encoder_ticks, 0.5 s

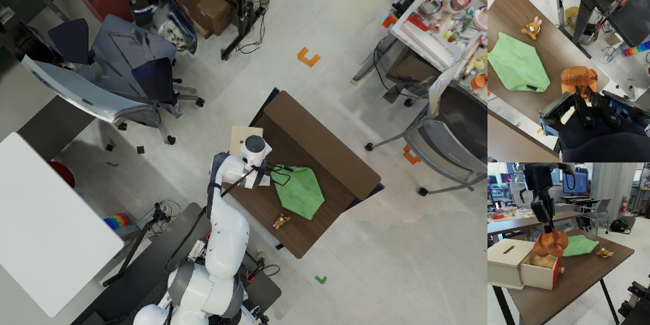R joints 5 40 21 -89 -17 115 -14, 604 243 197, -16 -10 -98, -71 70 5, 23. Camera 511 167 1517, 8 9 -99, 73 -68 0
2109,2501,2290,1037,1858,3356,1890,23

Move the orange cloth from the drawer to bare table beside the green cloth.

2097,2482,2297,1002,1877,3383,1884,0
